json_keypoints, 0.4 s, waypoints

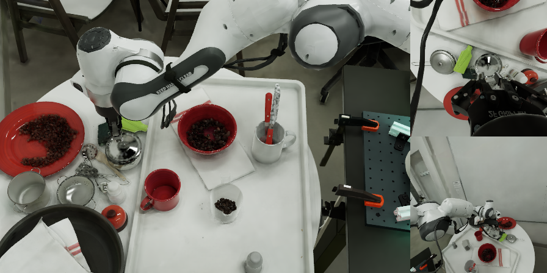R 766 -61 107, 2 2 -100, -36 93 1, 31. Camera 441 567 1132, 8 -53 -84, -99 -14 0
{"arm": {"points": [763.2, -63.4, 226.8, 774.8, -85.0, 106.6, 756.6, -37.6, 107.0]}}

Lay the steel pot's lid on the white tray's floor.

{"arm": {"points": [752.7, -59.0, 182.3, 762.6, -83.0, 62.5, 751.2, -33.9, 62.3]}}
